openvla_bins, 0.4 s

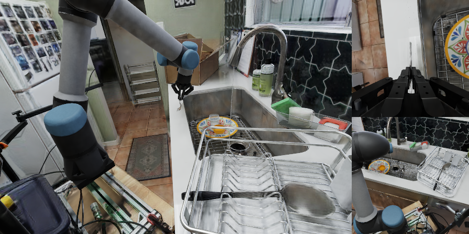R 28 -115 1026, -13 75 65, 99 15 3, 4. Camera 692, -13 -87 -47

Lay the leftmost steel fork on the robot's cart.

120 136 132 130 108 166 0
